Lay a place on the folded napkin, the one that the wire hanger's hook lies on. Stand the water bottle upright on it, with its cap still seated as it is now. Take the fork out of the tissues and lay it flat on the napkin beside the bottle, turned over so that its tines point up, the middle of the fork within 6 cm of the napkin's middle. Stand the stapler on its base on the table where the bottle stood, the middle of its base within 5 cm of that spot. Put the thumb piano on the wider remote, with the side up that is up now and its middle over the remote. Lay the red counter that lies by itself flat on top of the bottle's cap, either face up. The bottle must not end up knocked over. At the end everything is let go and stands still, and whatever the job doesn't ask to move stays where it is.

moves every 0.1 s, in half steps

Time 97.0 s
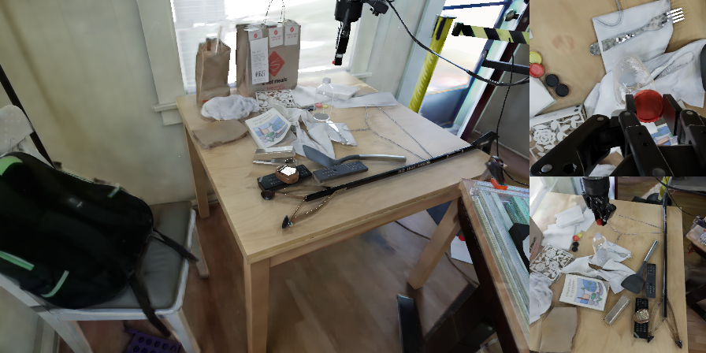C540 R559582490498600497483497401030e614487387

R470510510503504493490
R477508510505504493490
R485508511504504495490
R487508512504504495490
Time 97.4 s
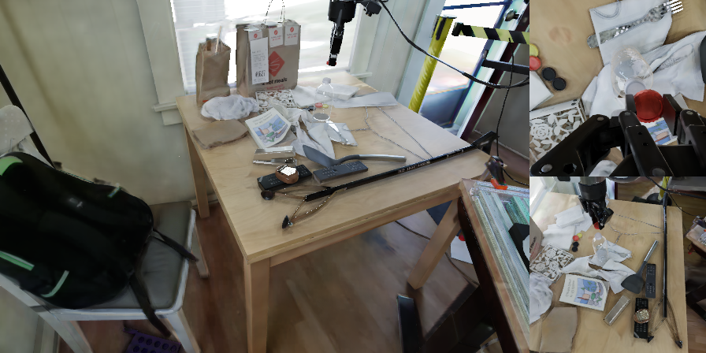C540 R555583490499600498483497401030e612489388

R489508511502504494490
R486508509502504494490
R484508509502504494490
R487508510504504495490
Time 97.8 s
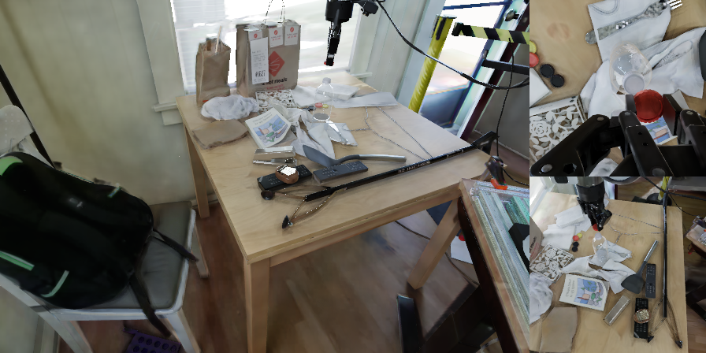C540 R553583490499600497483497401030e611490388

R493508512504504495490
R497508512504504495490
R502508512504504495490
R502508512504504495490
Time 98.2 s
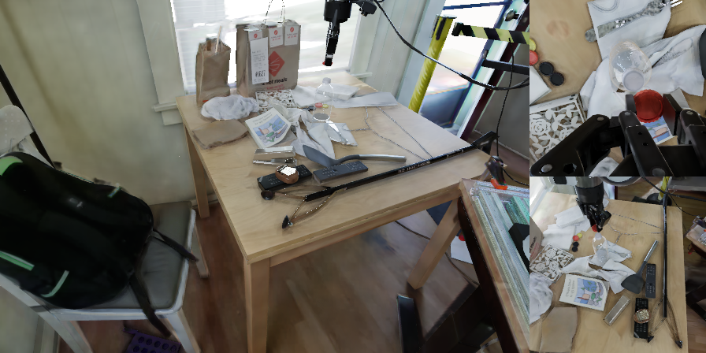C540 R552583490499600497483497401030e611490388

R502508512504504495490
R500508511
R497506507
R498504506
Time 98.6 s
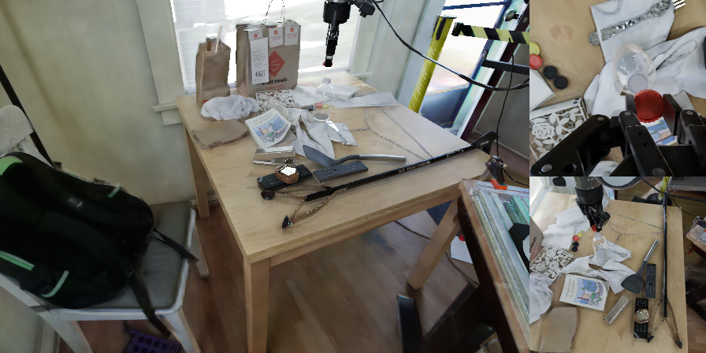C540 R553584491501600499482499402030e610491388

R499500504
hold
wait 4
R504510500
R507522499
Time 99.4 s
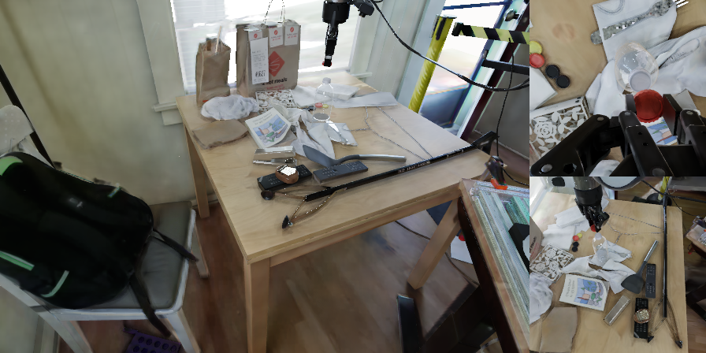C540 R552584492501600499482500402030e610492389

R510534497
R512540496
R515538495
R513528494
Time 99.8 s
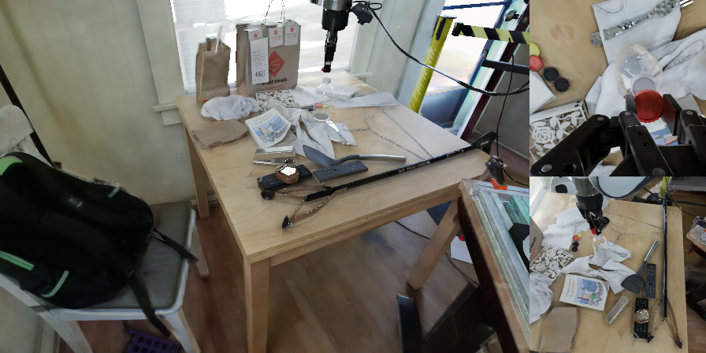C540 R553589492501600500481500402030e610493389

R513522494
R510518496
R510518496
R510520496
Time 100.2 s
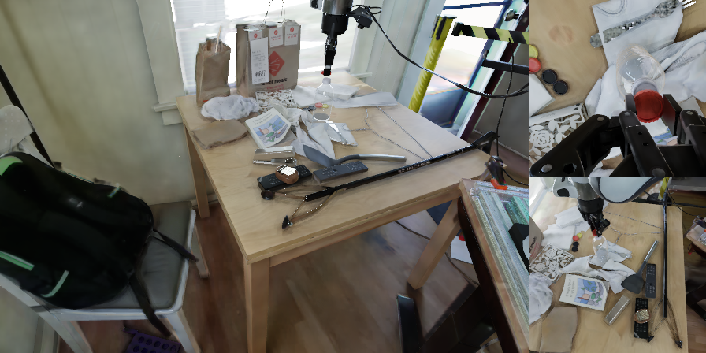C540 R553591492501600500481500402030e609494390

R510520496
R509518495
R509514495
R509510495
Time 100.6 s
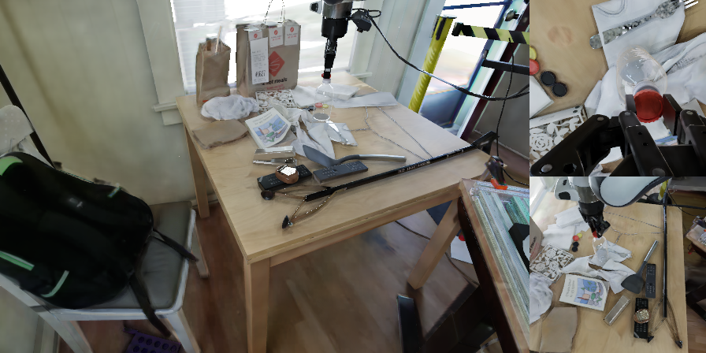C540 R553594492501600500481500402030e609494390

R509506495
R509504495
R509504495
R507502494
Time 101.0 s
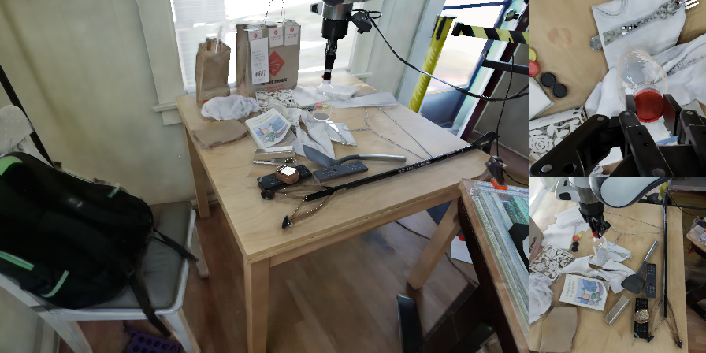C540 R554594492501600500481500402030e609494390

R504500495
R502496494
R500494494
R498494495
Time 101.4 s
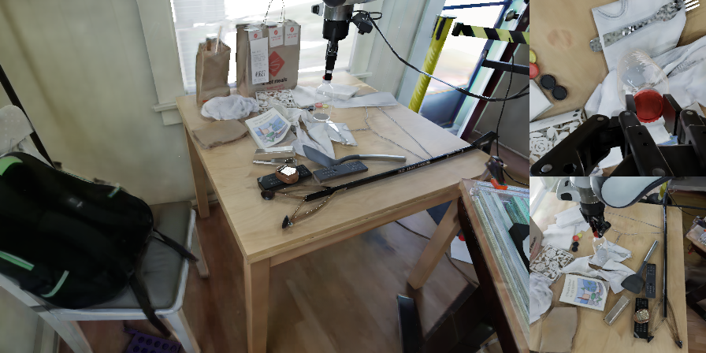C540 R555595492501600500481500402030e610494390

R498494495
R498496495
hold
hold
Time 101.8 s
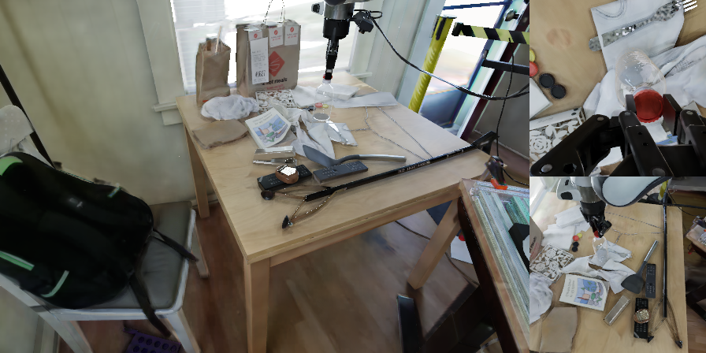C540 R554594491501600499482500402030e610493390

hold
hold
hold
hold
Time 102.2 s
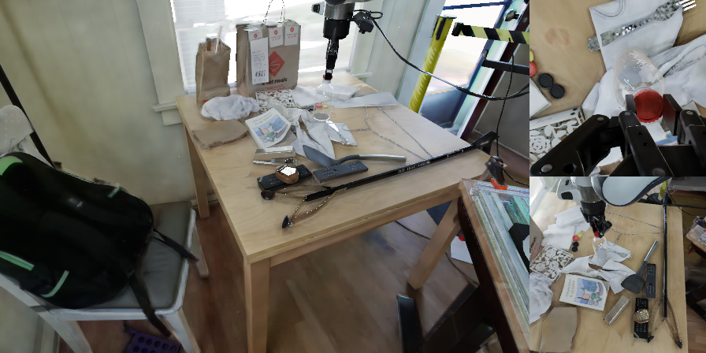C540 R554594491501600499482499402030e610493390

R499500502500500500517
R499500502500500500517
R499500502500500500517
R499500502500500500511
